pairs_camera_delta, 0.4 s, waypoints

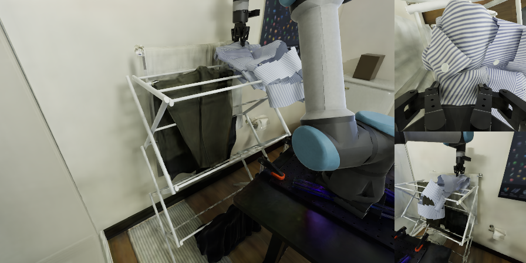R 216 -435 979, 6 91 42, 34 38 -86, 45. Camera 459, -1 -86 -51

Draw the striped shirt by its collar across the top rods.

position x=-8 y=+4 z=+13 rotation rx=+0.2 ry=+3.5 rz=+2.4 grip=-39
